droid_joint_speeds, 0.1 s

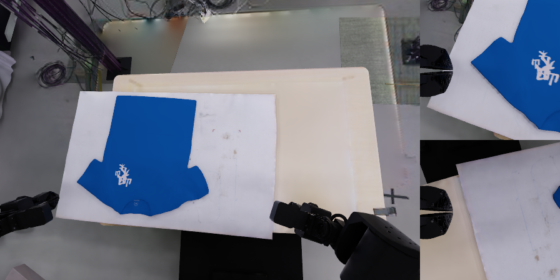R joints -13 -52 54 -140 -14 79 20, 240 -148 106, 12 24 -96, 95 -32 4, 0. L joints 71 69 37 -95 -7 2 -34, 259 605 121, 30 3 -96, -93 -20 -29, 0. Camera 297 -3 881, 20 12 -97, 2 -99 -12

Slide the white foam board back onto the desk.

[-0.53, 0.01, 0.68, 0.20, 0.25, -0.17, 0.29, 1.00, -0.03, 0.49, -0.41, 0.55, -0.07, -0.22, 0.28, 1.00]
